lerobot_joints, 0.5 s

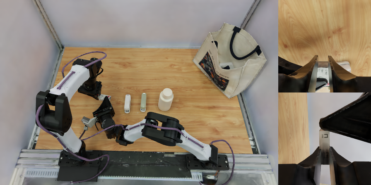R joints 77 140 80 59 50 -90, 276 198 115, 89 45 -2, 1 2 100, 15. L joints -12 96 77 -70 -13 -91, 294 246 121, 4 22 -98, 98 -18 -1, 18. Camera -174 10 970, 50 2 -86, 2 -100 -1
{"right_j1.pos": 76.7, "right_j2.pos": 139.6, "right_j3.pos": 80.1, "right_j4.pos": 58.9, "right_j5.pos": 49.9, "right_j6.pos": -90.3, "right_grip.pos": 16, "left_j1.pos": -12.2, "left_j2.pos": 96.4, "left_j3.pos": 76.8, "left_j4.pos": -70.2, "left_j5.pos": -12.8, "left_j6.pos": -91.2, "left_grip.pos": 19}

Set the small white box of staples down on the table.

{"right_j1.pos": 76.6, "right_j2.pos": 139.6, "right_j3.pos": 79.9, "right_j4.pos": 59.1, "right_j5.pos": 49.3, "right_j6.pos": -90.3, "right_grip.pos": 13, "left_j1.pos": -10.3, "left_j2.pos": 96.7, "left_j3.pos": 77.1, "left_j4.pos": -70.0, "left_j5.pos": -11.8, "left_j6.pos": -89.2, "left_grip.pos": 54}
